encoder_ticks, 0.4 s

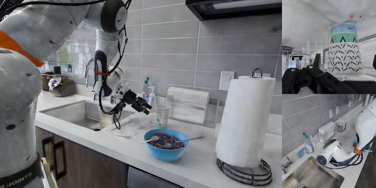R joints 11 40 29 -106 -88 103 141, 622 208 82, 56 -66 -50, 77 63 3, 88. Camera 20 -437 370, 62 76 -21, 78 -63 3
2172,2499,2380,840,1051,3215,3658,88

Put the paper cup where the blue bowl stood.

2192,2544,2359,880,1039,3190,3650,88
